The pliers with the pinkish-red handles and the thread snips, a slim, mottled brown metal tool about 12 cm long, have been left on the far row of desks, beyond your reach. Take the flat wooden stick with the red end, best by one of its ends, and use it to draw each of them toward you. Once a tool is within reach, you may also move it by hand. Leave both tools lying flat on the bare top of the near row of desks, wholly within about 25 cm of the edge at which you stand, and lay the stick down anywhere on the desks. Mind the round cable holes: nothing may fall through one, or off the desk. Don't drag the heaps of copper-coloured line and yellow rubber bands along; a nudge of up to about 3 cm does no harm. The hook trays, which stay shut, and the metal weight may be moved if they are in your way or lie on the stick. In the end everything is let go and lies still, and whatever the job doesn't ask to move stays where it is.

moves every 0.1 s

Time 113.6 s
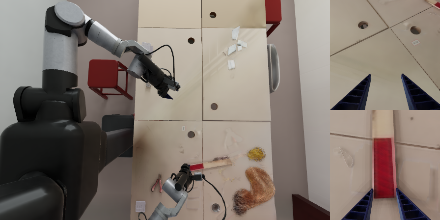C585 R546727170549587508516500401041e470631129 L518685289562568462448500415055e421604336

R499500526500497500490
R500500520500496500490
R499501524500494501490
R499500533500491500490
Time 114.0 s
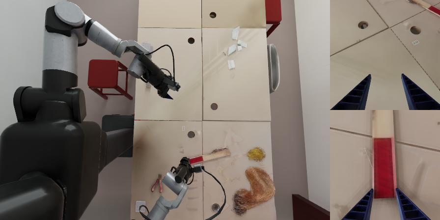C585 R546727181548587512524500403041e472632135 L518685289562568462448500415055e421604336

R499499530500490500490
R498500526500490500490
R498499525500490500490
R496500523500488500490
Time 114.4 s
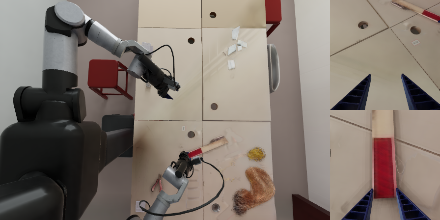C585 R545727191545587519539500408041e474632140 L518685289562568462448500415055e421604336

R497499522500487500490
R496500519500486500490
R496500520500486500490
R495500517500486500490
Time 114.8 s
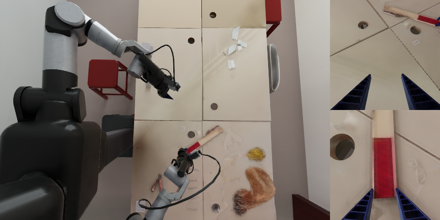C585 R544728199540587528557500418041e475632142 L518685289562568462448500415055e421604336

R495499518500485500490
R495500515500484500490
R495500515500484500490
R494500513500485500490
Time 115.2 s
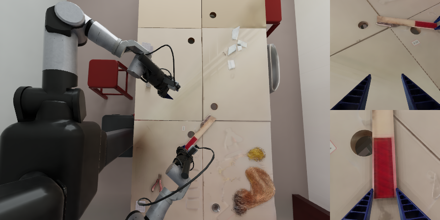C585 R541728204533587535573500431041e476631145 L518685289562568462448500415055e421604336

R493499515500484500490
R492499514500485500490
R491499514500486500490
R488499514500486501490
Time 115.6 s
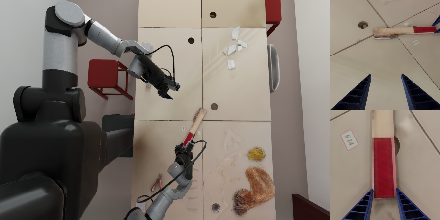C585 R538728210524587542588499452041e476632147 L518685289562568462448500415055e421604336

R486500514500486501490
R484500513500487500490
R482500513500487500490
R477500513500488501490
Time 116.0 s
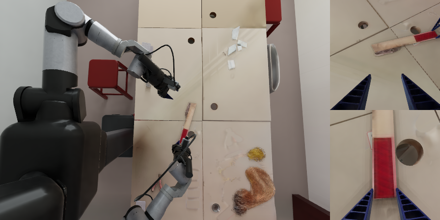C585 R532727214516587546595499468041e476633149 L518685289562568462448500415055e421604336

R476500512500490501490
R473500511499490501490
R471501509499491500490
R469501509500491500490e495505489
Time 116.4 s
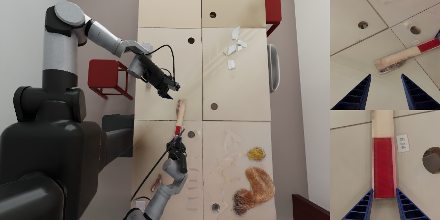C585 R521727219509588547598499483041e475633146 L518685289562568462448500415055e421604336

R468501508500492501490
R467500508500494501490
R469499507500496500490
R473500505500497501490
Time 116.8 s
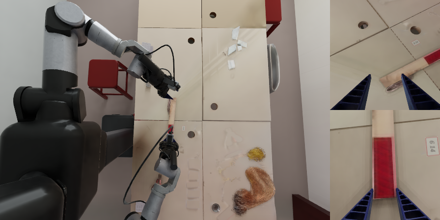C585 R510727221506588547599499489041e473634142 L518685289562568462448500415055e421604336

R478500504
R483501502
R484501502
R487500502
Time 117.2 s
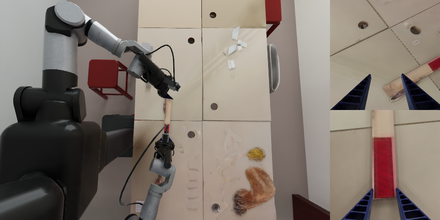C585 R503727223505588547600500490041e472634139 L518685289562568462448500415055e421604336

R489500502
R491500501
R492500501
R492501500
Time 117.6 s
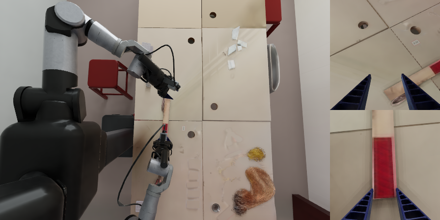C585 R500727223505588548600500490041e472635138 L518685289562568462448500415055e421604336

R491501500
R492501500
R495500500
R498500500
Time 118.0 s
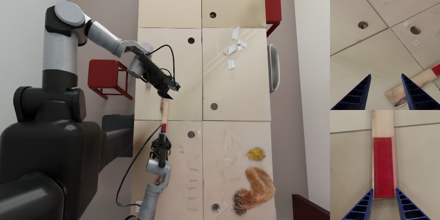C585 R498727223504588548600500491041e472635138 L518685289562568462448500415055e421604336

hold
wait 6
R510501499
R522502498
R524501498501500499490
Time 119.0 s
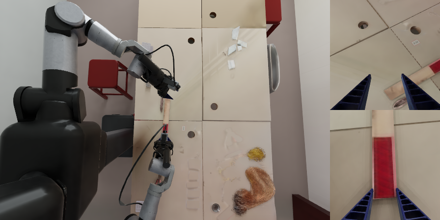C585 R502728223503588547600501492041e472635140 L518685289562568462448500415055e421604336

R518500499
R508500500500501499516
R504500500500501499516
R500500501501500500512
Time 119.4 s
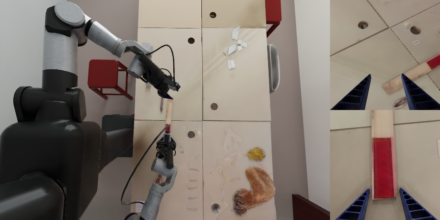C585 R506728222505588548600500491054e473634140 L518685289562568462448500415056e421604336

hold
hold
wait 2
R501487500503500500500
R501475500506500499500
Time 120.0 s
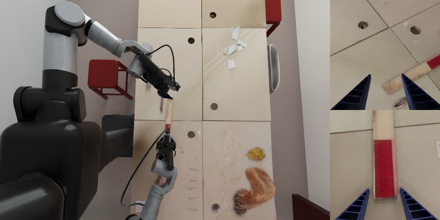C585 R506725222505586550600500491054e472633138 L518685289562568462448500415056e421604336

R501462501511500498500
R499455502515499499500
R499456501510499499500
R500460501
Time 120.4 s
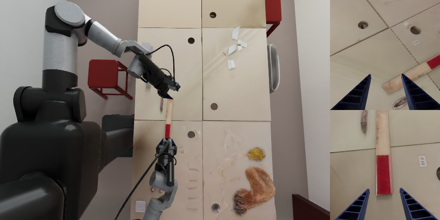C585 R506708222506578562600500491054e471629127 L518685289562568462448500415056e421604336

R499475503
R500492500
R498501499
R498501499
hold
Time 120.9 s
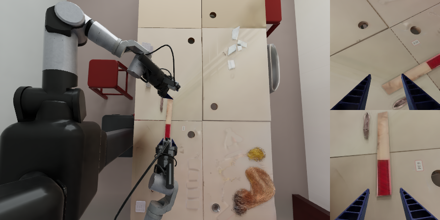C585 R506704223506577563600499491054e471626126 L518685289562568462448500415056e421604336

hold
hold
hold
hold
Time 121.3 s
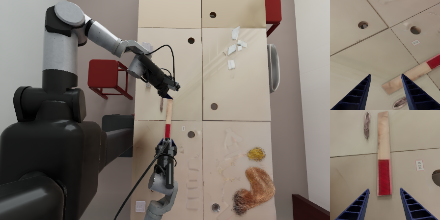C585 R506704223506578563600499491054e471626126 L518685289562568462448500415056e421604336

hold
hold
hold
hold
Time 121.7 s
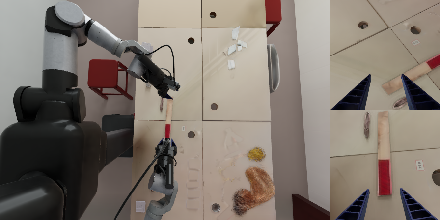C585 R506704223506578563600499491054e471626126 L518685289562568462448500415056e421604336

hold
hold
hold
hold
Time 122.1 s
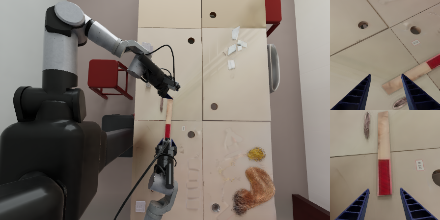C585 R506704223506578563600499491054e471626126 L518685289562568462448500415056e421604336

done
